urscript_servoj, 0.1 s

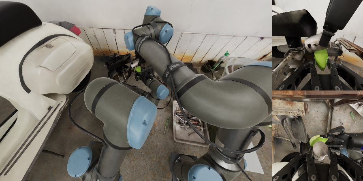R joints -56 -121 -63 -84 108 96, 628 76 452, -14 25 -96, -88 -47 1, 54. L joints -117 -128 -110 24 149 327, 614 71 377, 78 56 -26, 59 -81 4, 42. Camera 101 -3 953, 49 11 -86, 13 -99 -5
servoj([-0.9789, -2.1183, -1.0916, -1.4613, 1.8802, 1.6749]) # right
rq_move(98) # right
servoj([-2.0476, -2.2424, -1.9131, 0.4127, 2.6038, 5.7141]) # left
rq_move(134) # left

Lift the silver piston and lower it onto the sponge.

servoj([-0.9790, -2.1147, -1.0908, -1.4612, 1.8804, 1.6735]) # right
rq_move(212) # right
servoj([-2.0408, -2.2450, -1.9140, 0.4224, 2.5979, 5.7212]) # left
rq_move(249) # left
